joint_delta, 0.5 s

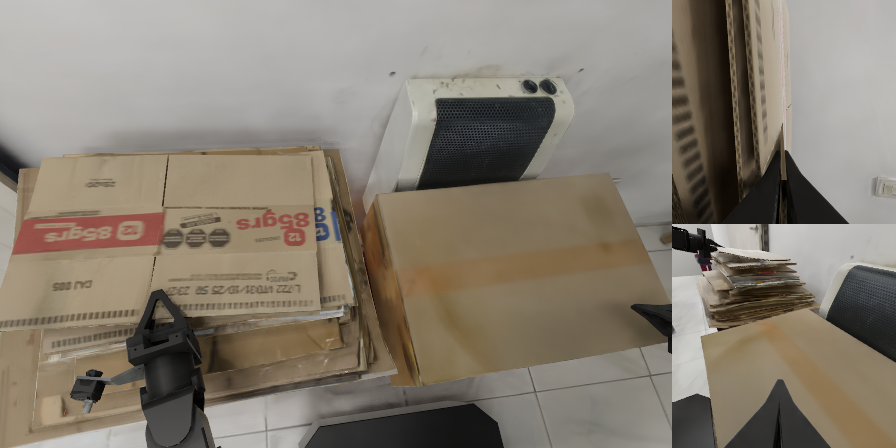R joints -2 41 6 -75 -14 63 -20, 364 -268 154, 46 87 -20, 88 -47 1, 0. L joints -3 -25 18 88 111 13 -4, 443 493 192, 95 25 -19, 20 -2 98, 2. Camera 315 322 733, 38 -15 -92, -12 -99 11

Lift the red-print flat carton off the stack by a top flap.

L494511499489498491500498
